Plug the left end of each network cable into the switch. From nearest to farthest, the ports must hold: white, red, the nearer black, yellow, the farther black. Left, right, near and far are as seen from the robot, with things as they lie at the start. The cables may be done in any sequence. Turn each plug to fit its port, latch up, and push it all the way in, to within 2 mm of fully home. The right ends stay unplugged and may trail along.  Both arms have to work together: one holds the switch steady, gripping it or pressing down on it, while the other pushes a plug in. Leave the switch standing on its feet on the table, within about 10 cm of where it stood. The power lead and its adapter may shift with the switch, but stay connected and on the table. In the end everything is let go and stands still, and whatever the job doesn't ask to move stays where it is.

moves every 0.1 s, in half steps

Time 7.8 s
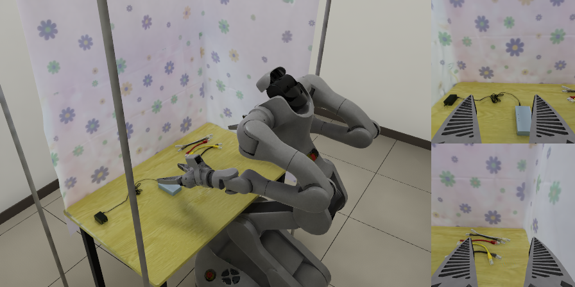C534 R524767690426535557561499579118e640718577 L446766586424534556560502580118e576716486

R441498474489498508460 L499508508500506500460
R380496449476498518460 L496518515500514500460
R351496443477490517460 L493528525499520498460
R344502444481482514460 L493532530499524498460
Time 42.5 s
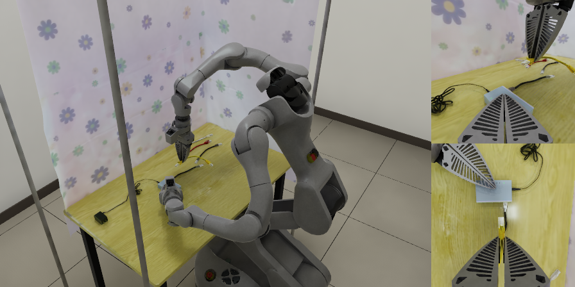C534 R459787635495600505423493564008e519677671 L442802610481536591598500520000e523742483

L504516492
L502516493
L502518493
L502518493
L504518492
L504518492
L502518493
L502516493
R499532498499502498493 L502516493
R498562497498504494493 L504518492
R497574492e487524475 L502518493
R495570484e488518477 L502516493
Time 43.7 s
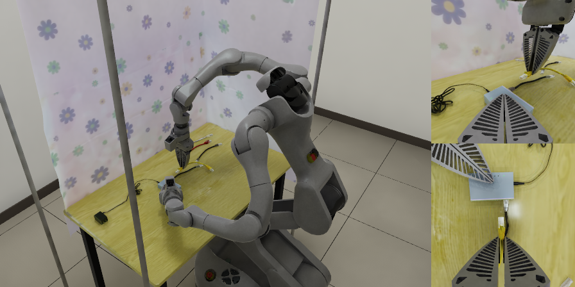C534 R459799635498600505424495565008e518682669 L442802610481536591598500520000e523742483

R487546482 L504516492
R492538486 L502518493
R494526489 L502518493
R492516489 L504518492
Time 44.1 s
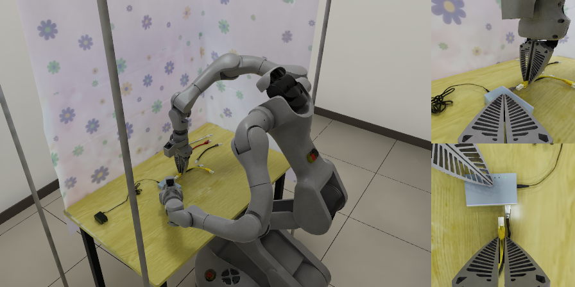C534 R458805633498600505424496565008e516686666 L442802610481536591598500520000e523742483

R490508487e494492485 L504518492
R492504486e493490483 L502516493
R487496490 L502516493
R495498496 L502518493
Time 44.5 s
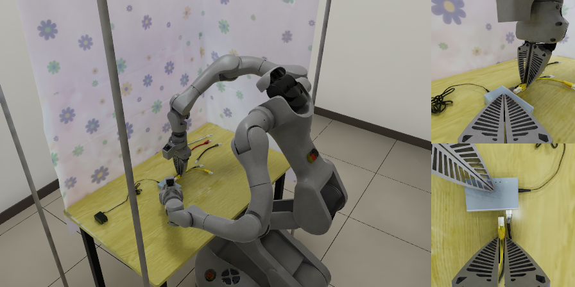C534 R456806631498600505424496565008e515685663 L442802610481536591598500520000e523742483

L502518493
L504516492
L504516492
L502518493
L502518493
L502518493
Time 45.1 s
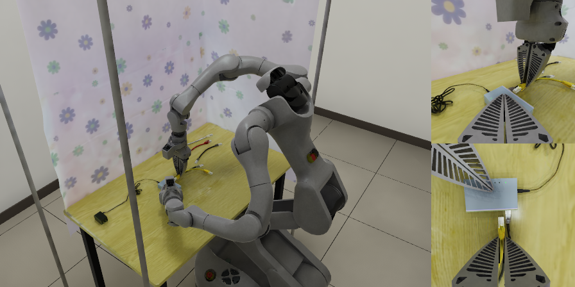C534 R456806631498600504424495565008e515685663 L442802610481536591598500520000e523742483

L502516493
L504516492
L504518492
L502518493
L502516493
R499502496 L502516493
R497506492500500503493 L504518492
R493506490 L504518492
R493506488 L502516493
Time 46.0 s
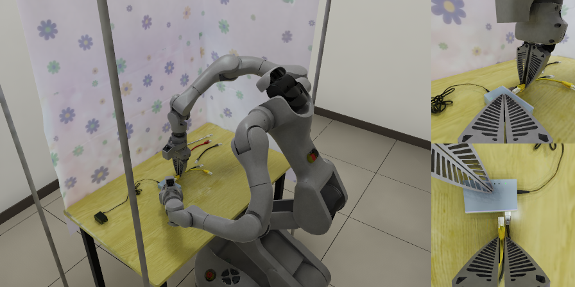C534 R455806631497600505424494565008e515685663 L442802610481536591598500520000e523742483

R492504486 L502516493
R494502485 L504518492
R494502489 L502518493
R496502491 L502516493
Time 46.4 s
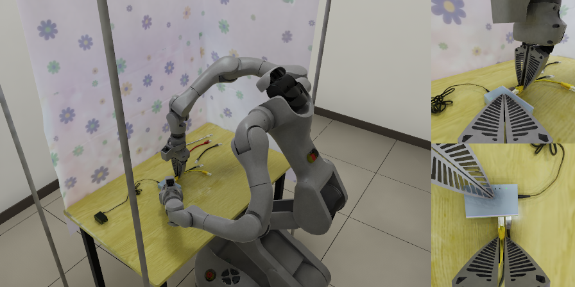C534 R454807629497600504424495565008e514686661 L442802610481536591598500520000e523742483

R498500494 L504516492
L502518493
L502518493
L504516492
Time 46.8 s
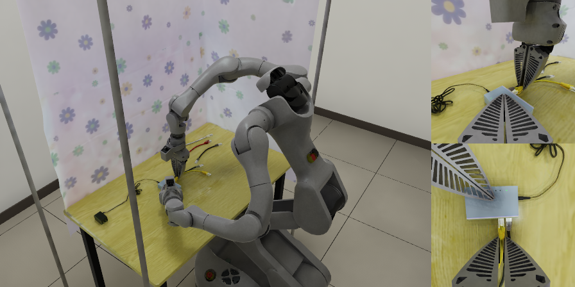C534 R454807628496600504424495565008e514686660 L442802610481536591598500520000e523742483

L504516492
L502518493
L502518493
L502516493
L502516493
L504518492
L504518492
L502516493
L502516493
R497500500 L504518492
R496500501 L502518493
R499502498 L502516493
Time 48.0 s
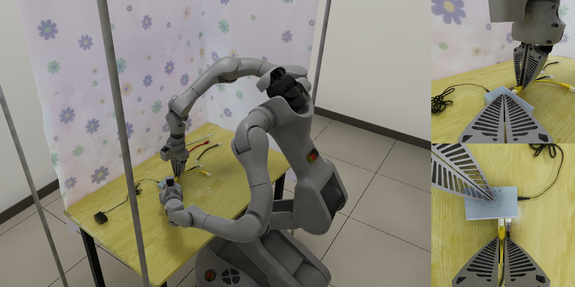C534 R453806628497600504424495565008e514687660 L442802610481536591598500520000e523742483

R499502498 L504516492
R498502497 L502518493
R496500495 L502518493
R495500494 L504516492
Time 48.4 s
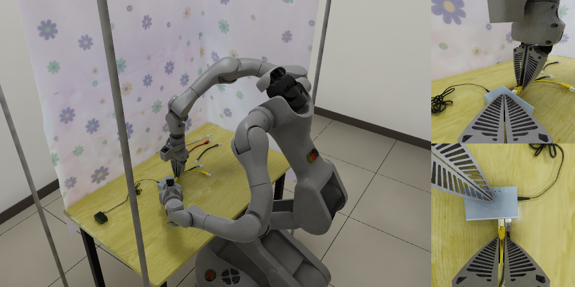C534 R453807628497600505424495565008e514687660 L442802610481536591598500520000e523742483

R494502492 L502516493
R494502492 L502518493
R495500494 L504518492
R494500495 L504516492
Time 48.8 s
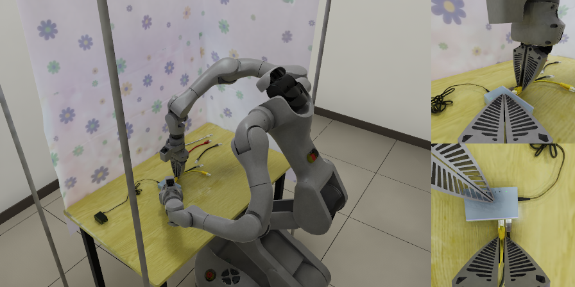C534 R453807628497600505424495565008e514687659 L442802610481536591598500520000e523742483

R494500495 L502516493
R494500495 L502518493
R495500496 L504518492
R495500496 L504516492
R495500496 L502516493
R495500496 L502518493
R495500496 L504518492
R495500496 L504516492
R495500496 L502516493
R495500496 L502518493
R494500495496498498493 L504518492
R494498495495498496493 L504516492
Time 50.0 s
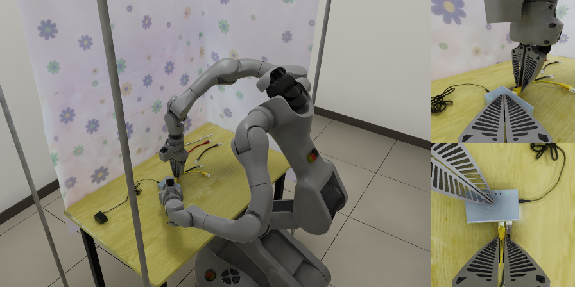C534 R453807627498600503424497565008e514687658 L442802610481536591598500520000e523742483

R496498498496500495493 L502516493
R497498500496500495493 L502518493
R497498500501498502493 L504518492
R497498500506498508493 L504516492
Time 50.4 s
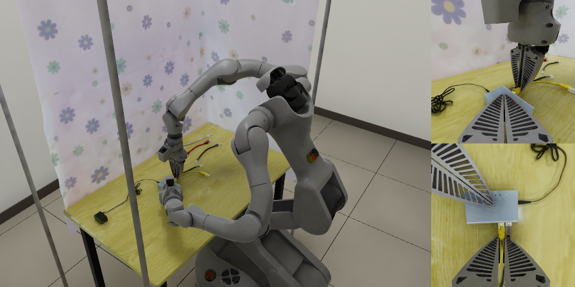C534 R452807626498600503423497564008e513687658 L442802610481536591598500520000e523742483

R500498500508500511493 L502516493
R502498503510502510493 L502518493
R504498505504500502493 L504518492
R504498505496500495493 L504518492
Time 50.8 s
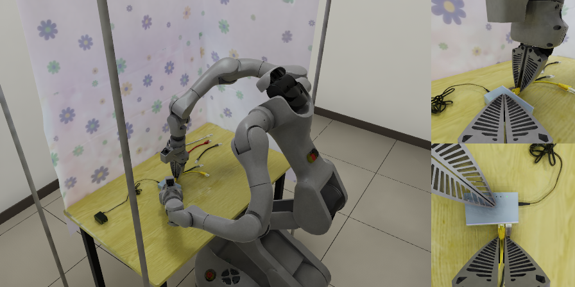C534 R452807626493600507424490564008e514687659 L442802610481536591598500520000e523742483

R502500503494500492493 L502518493
R501500504495500494493 L502518493
L501518492
L501518492
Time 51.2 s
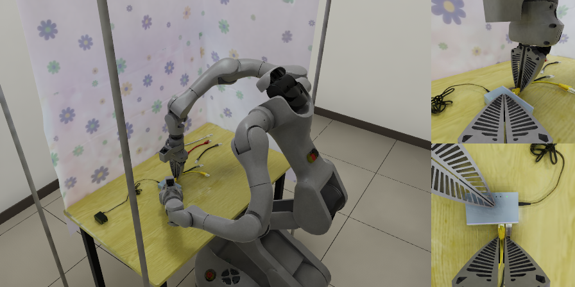C534 R452807626496600504424495564008e514687659 L442802610481536591598500520000e523742483

L501516492
L501516492
L501518492
L501518492
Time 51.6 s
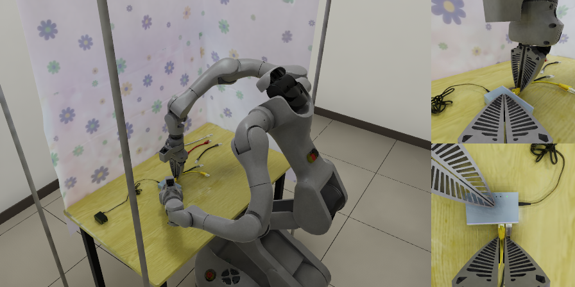C534 R452807626496600504423495564008e514687658 L442802610481536591598500520000e523742483

L501516492
L501516492
L501518492
L501518492
L501516492
L501516492
L501518492
L501518492
R502500503502502499493 L501516492
R500500500 L501516492
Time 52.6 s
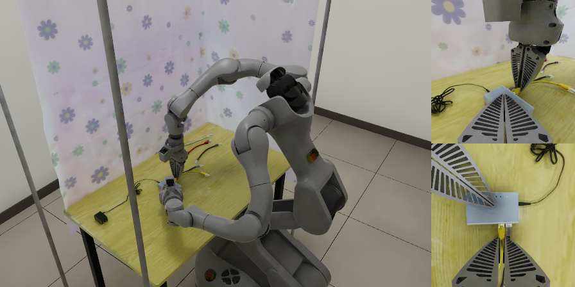C534 R452806626497600504424495564008e514687658 L442802610481536591598500520000e523742483

R497500500 L501518492
R498502497 L501518492
R496502495 L501518492
R495502496 L501518492
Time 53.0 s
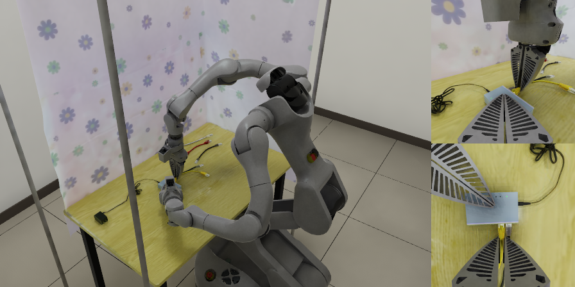C534 R452806626497600504424495565008e513687657 L442802610481536591598500520000e523742483

R494502495 L501518492
R494502495 L503518490
R495502494 L503518490
R495502494 L503518490
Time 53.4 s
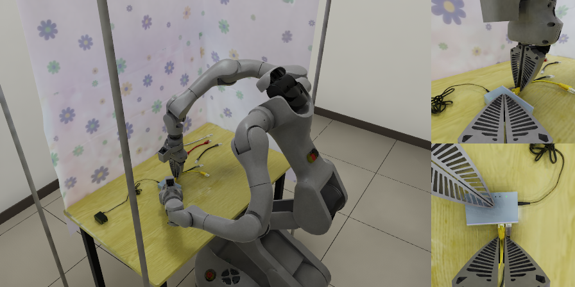C534 R452806626498600505424495565008e513688656 L442802610481536591598500520000e523742483

R495502494 L504518492
R495502494 L504518492
R496502495 L504518492
R498502494 L504518492
R498502494 L504518492
R498500494 L504518492
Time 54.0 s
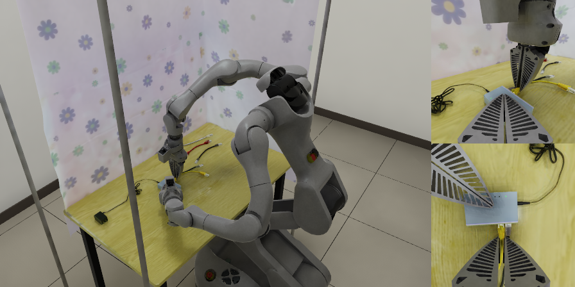C534 R452807626497600505424495565008e513688656 L442802610481536591598500520000e523742483

R498500494 L504518492
R498500494 L504518492
R498500494 L504518492
R498500494 L504518492
R499500496 L504518492
R499500496 L504516492
R498500497498498501514 L504516492
R500500500498496501500 L504518492
R502502503496494501500 L504518492
R506502508493496498493 L504518492
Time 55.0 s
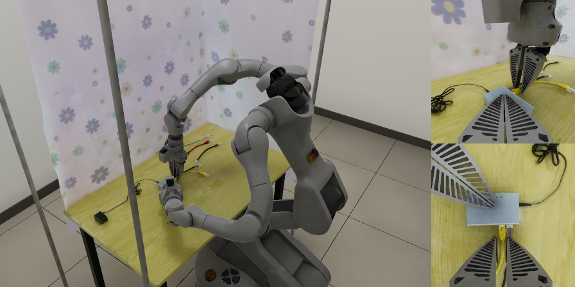C534 R452807626497600503422496563016e514688658 L442802610481536591598500520000e523742483

R506504511493496498492 L504518492
R508506511493496498495 L504518492
R510502507 L504518492
R508498507 L504518492
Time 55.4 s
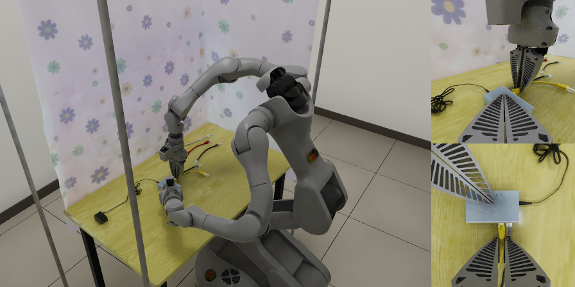C534 R452808627497600499421498561010e515687662 L442802610481536591598500520000e523742483

R506498505 L504516492
R507500502 L504516492
R507500502 L504518492
R507500502 L504518492
R507500502 L504518492
R504500502 L504518492
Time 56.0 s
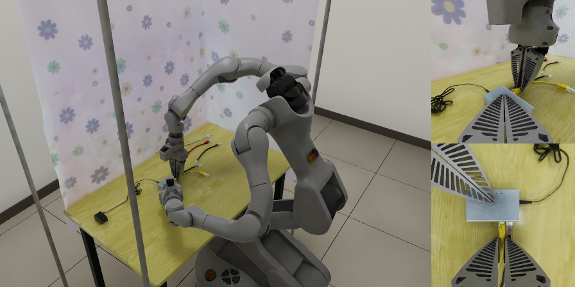C534 R452808627497600499421499561010e515687662 L442802610481536591598500520000e523742483

L504518492
L504518492
L504518492
L504518492
L504516492
R502500499500500500490 L504518492
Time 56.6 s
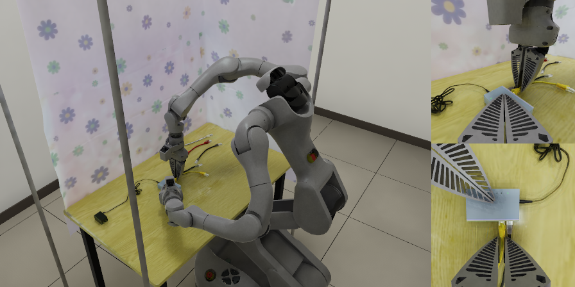C534 R452808627498600499421499561006e515687662 L442802610481536591598500520000e523742483

R502500499500500500490 L504518492
L504518492
L504516492
L504518492
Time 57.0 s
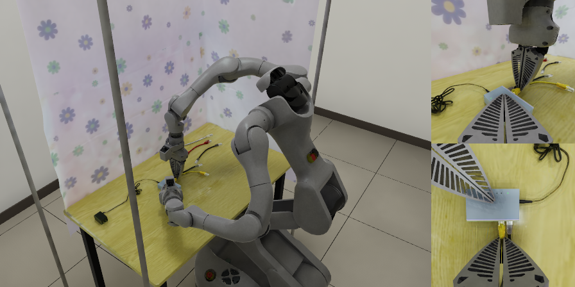C534 R452808627498600499421499561002e515687662 L442802610481536591598500520000e523742483

R499500498 L504518492
L504518492
R498500497 L502518493
R496500495 L504518492
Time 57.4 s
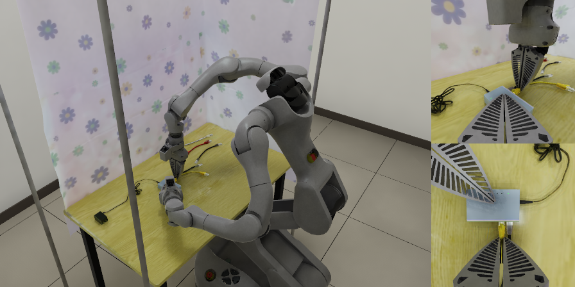C534 R452808627498600499421499561002e515687661 L442802610481536591598500520000e523742483

R496500495 L504518492
R496500495 L504518492
R495502496e499514496 L504518492
R496502495e500514497 L504518492
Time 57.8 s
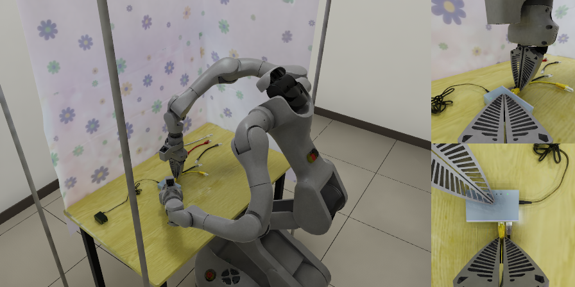C534 R452808627498600500421499561003e514688661 L442802610481536591598500520000e523742483

R499502496 L504518492
R498502494 L504518492
R496502495 L504518492
R496502495 L504518492
R499500496 L504518492
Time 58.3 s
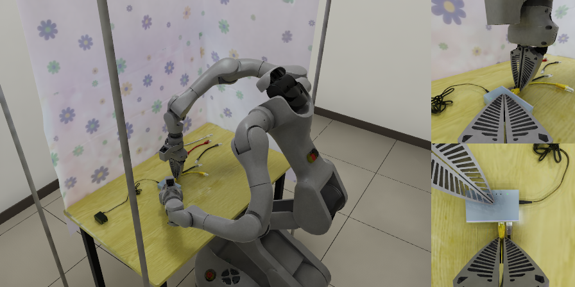C534 R452808627498600499421499561003e515688661 L442802610481536591598500520000e523742483

R499500496 L504518492
R499500496 L504518492
L504518492
L504518492
L504518492
L504518492
R500500500500500500514 L504518492
R502500503500500500506 L504518492
R502488503 L504516492
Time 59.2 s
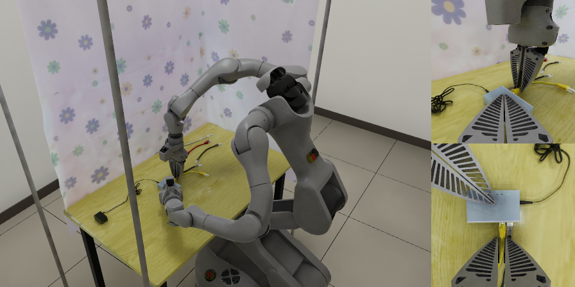C534 R452808627498600499421499561010e515688661 L442802610481536591598500520000e523742483

R501476504 L504518492
R500446507 L504518492
R506424511 L504518492
R507416522 L504518492
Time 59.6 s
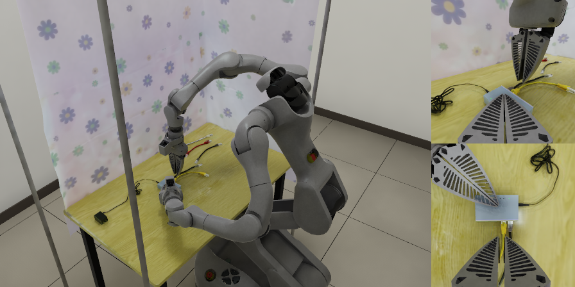C534 R452799626498600498420499561009e515682663 L442802610481536591598500520000e523742483

R510418527 L504516492
R507450522 L504516492
R502482516 L504518492
R503496508 L504518492
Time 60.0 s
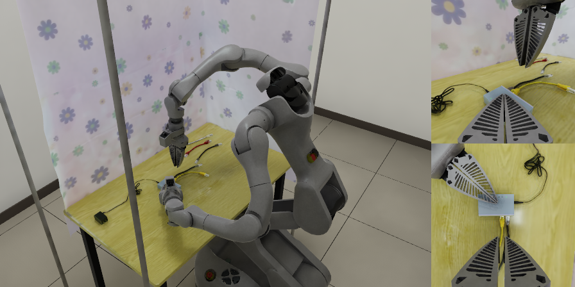C534 R453789628497600498421499561009e517675665 L442802610481536591598500520000e523742483

R503496508 L504516492
R503496508 L504516492
R503498508 L504518492
R502498506 L504518492
R501500504 L504516492
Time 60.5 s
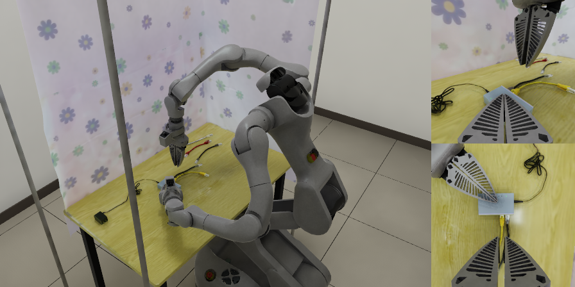C534 R453789629498600499421499561009e517675665 L442802610481536591598500520000e523742483

L504516492
L504518492
L504518492
L504516492
L504516492
L504518492
R501502502e500498500 L504518492
R503508500500494500500e502492499 L504516492
R500514500501488502500e502484499 L504516492
R503520500501484502500e502476496 L504518492
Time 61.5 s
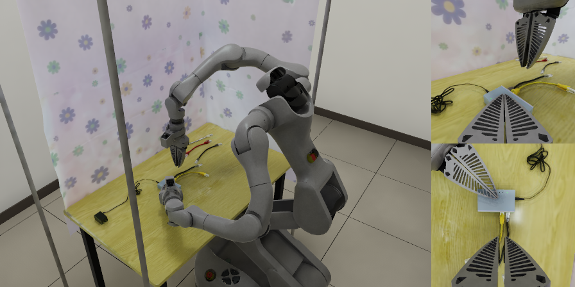C534 R454791630498600500419499559009e517673665 L442802610481536591598500520000e523742483

R509524506501480502500e505466496 L504518492
R516528511501478502500e508458497 L504516492
R523528521500478500500e508452494 L504516492
R528524531499480498500e511448492 L504518492
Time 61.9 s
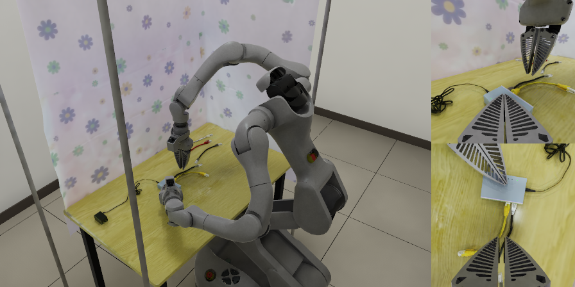C534 R460799636499600501411499546009e519665664 L442802610481536591598500520000e523742483

R531518542499482498500e513444490 L504518492
R535510551499484498500e516440488 L504516492
R540502560499486498500e519438486 L504516492
R540490565497490500500e520438483 L504518492
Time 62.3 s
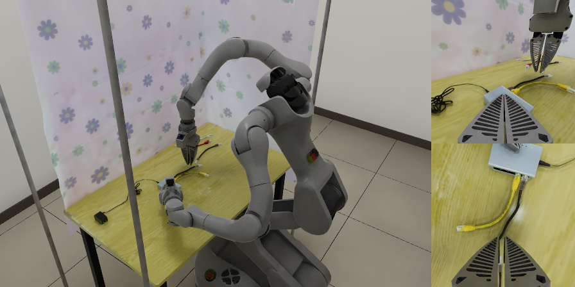C534 R468801650501600501407501538009e522653662 L442802610481536591598500520000e523742483

R538480564497494500500e521442482 L504518492
R531472562e520446480 L504516492
R526466555497498502500e520452480 L504516492
R521464549e521456482 L504518492
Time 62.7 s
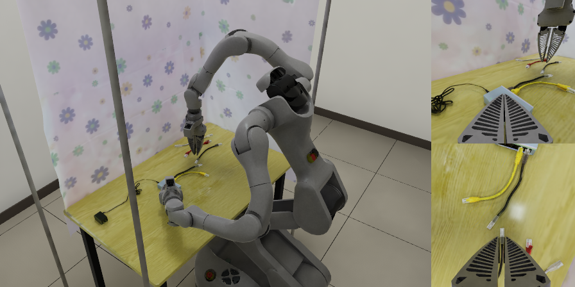C534 R475796664501600500407501536009e526643659 L442802610481536591598500520000e523742483

R516466538497500502500e518464484 L504518492
R511474524e513474488 L504516492
R506484511497500502500e508484491 L504516492
R501492502e505492496 L504518492
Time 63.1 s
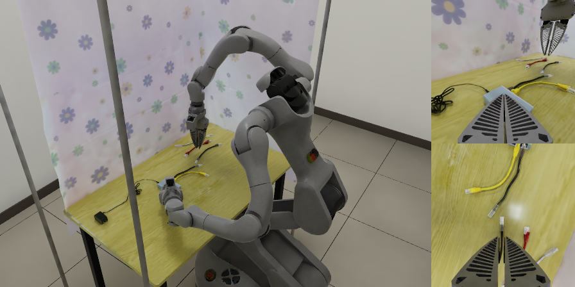C534 R477791670500600499407500537009e528638657 L442802610481536591598500520000e523742483

R500498497 L504518492
R499500496 L504516492
R501500494 L504516492
R501500494 L504518492
R499500496 L504518492
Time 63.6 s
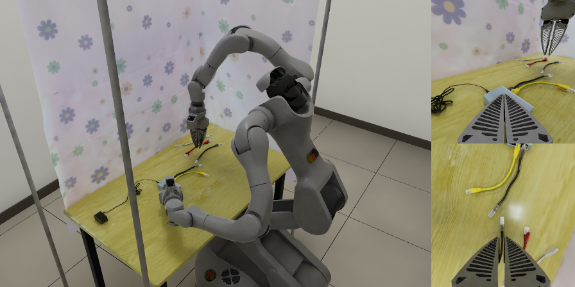C534 R477791670500600499407500537009e528638657 L442802610481536591598500520000e523742483

L504516492
L504516492
L504518492
L504518492
L504516492
L504516492
L504518492
L504518492
R501544502500500500513 L504516492
R501586502500498500513 L504516492
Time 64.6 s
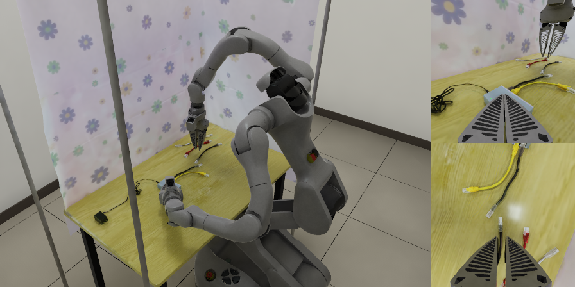C534 R477796670499600499407499537017e527641658 L442802610481536591598500520000e523742483

R506584495499498498508 L504518492
R508562494e493548548 L504518492
R503538498e505534554 L504518492
R501524502 L504516492
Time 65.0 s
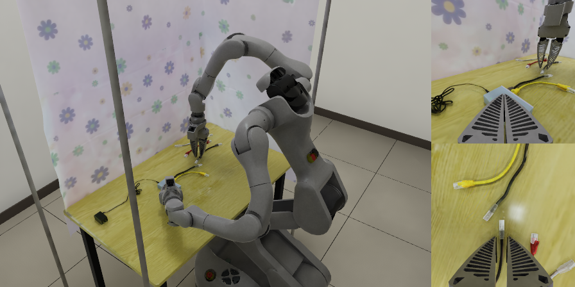C534 R477807670499600498407500536021e525650665 L442802610481536591598500520000e523742483

R501516502 L504516492
R502512499e508516531 L504518492
R502510499e513518538 L504518492
R501508504 L504516492
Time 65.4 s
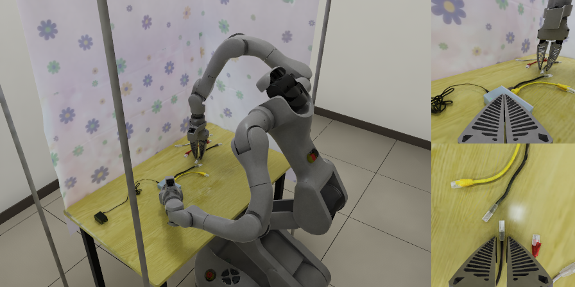C534 R477808669499600498407500536021e526652670 L442802610481536591598500520000e523742483

R501506502 L504516492
Re503506510 L504518492
Re503506510 L504518492
L504516492
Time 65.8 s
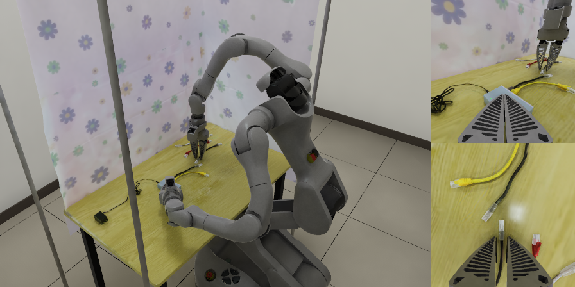C534 R477809670499600498407500537021e527653671 L442802610481536591598500520000e523742483

L504516492
L504518492
L504518492
L504516492
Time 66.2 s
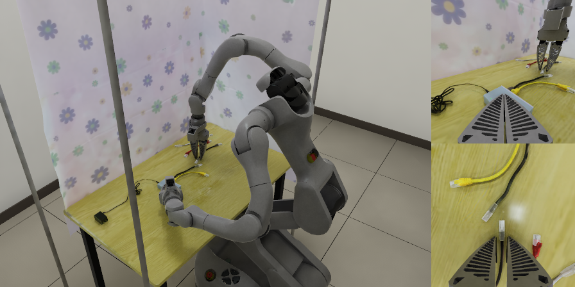C534 R477809669500600498407500536021e527653671 L442802610481536591598500520000e523742483

L504516492
L504518492
L504518492
L504516492
L504516492
R500500500500500500479 L504518492
R500500500500500500479 L504518492
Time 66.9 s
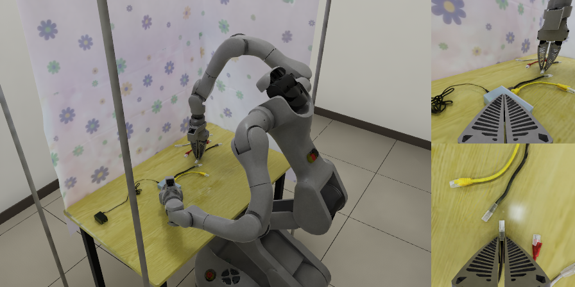C534 R477809670499600498407500536009e527653672 L442802610481536591598500520000e523742483

R500500500500500500492 L504516492
R500500500500500500492 L504516492
R500500500500500500492 L504518492
R500490500 L504518492
R500480500 L504516492
R496444498 L504516492
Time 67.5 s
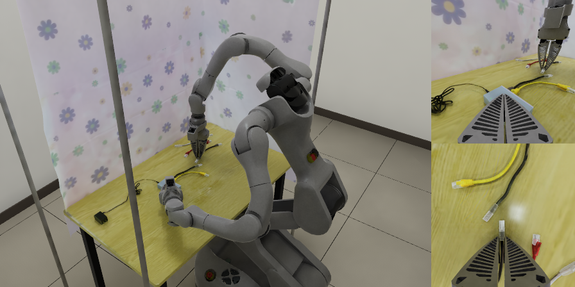C534 R478808669499600498407500536009e527652671 L442802610481536591598500520000e523742483

R492414493e539454516 L504518492
R477396479e540450510 L504518492
R469392475 L504516492
R478432484 L504516492
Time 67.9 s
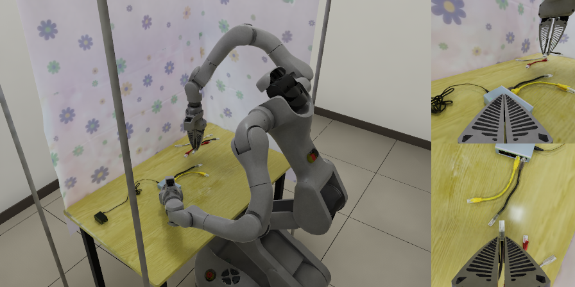C534 R474789664500600498407501536009e533643671 L442802610481536591598500520000e523742483

R491474502 L504518492
R500494503 L504518492
L504516492
L504516492
L504518492
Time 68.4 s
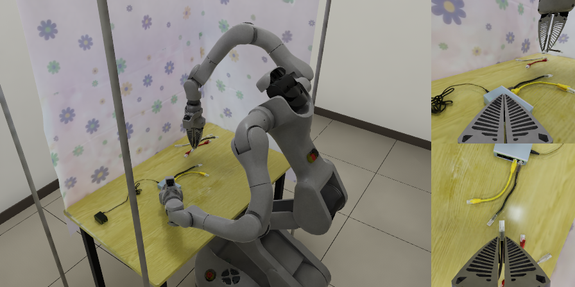C534 R473787664499600498407500536009e533641670 L442802610481536591598500520000e523742483

L504518492
L504516492
L504516492
L504518492
L504518492
L504516492
L504516492
R496502495e497502500 L504518492
R484510482501502502492e491512502 L504518492
R470518460501506504492e483528507 L504516492
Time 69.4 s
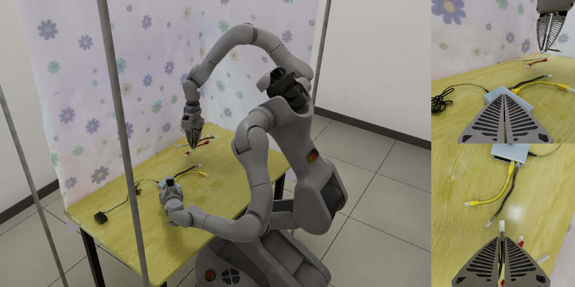C534 R472787663499600499407499537009e533642670 L442802610481536591598500520000e523742483

R460526443500510507492e477544509 L504516492
R457528435499514508492e474556512 L504518492
R459526428498516507492e471566511 L504518492
R468520427498518504492e470572510 L504516492
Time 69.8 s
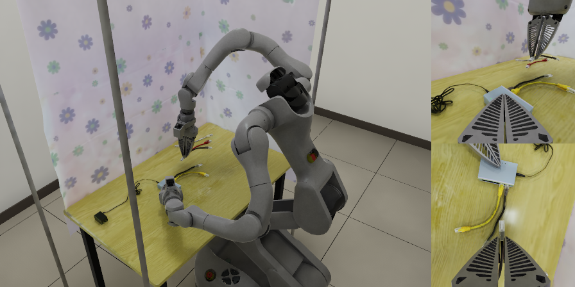C534 R461790647492600499412493546009e527653672 L442802610481536591598500520000e523742483

R476514431498520501492e470576507 L504516492
R488506440499522498492e474576505 L504518492
R499500448498522497492e478572504 L504518492
R510496460498520494492e484566505 L504516492
